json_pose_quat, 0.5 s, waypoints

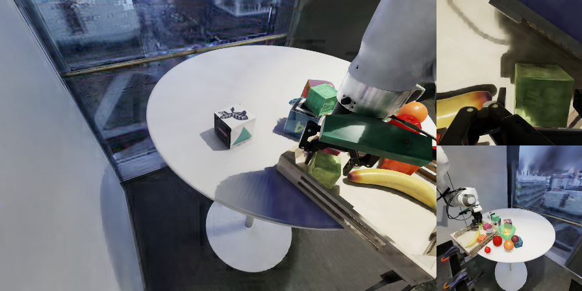R 438 198 41, -1 0 -100, 75 66 -1, 76. Camera 281 542 406, 62 -30 -72, -43 -90 2
{"arm": {"position": [0.438, 0.198, 0.041], "rotation": [0.002, -0.412, -0.911, 0.003], "gripper": 0.076}}

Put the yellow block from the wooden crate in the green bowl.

{"arm": {"position": [0.440, 0.198, 0.034], "rotation": [0.000, -0.412, -0.911, 0.002]}}
